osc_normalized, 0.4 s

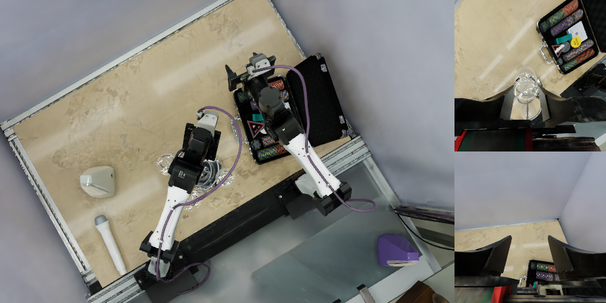R 437 -292 378, 98 -8 -16, -9 -99 -5, 88. L 305 -73 244, 39 -41 -83, -71 -70 1, 56. Camera 174 -78 1572, 5 -4 -100, -52 -86 1

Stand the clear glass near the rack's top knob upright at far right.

[0.000, 0.000, 0.000, 0.000, 0.000, 0.000, -1.00, -0.002, 0.002, 0.002, -0.005, 0.008, 0.002, 0.01]
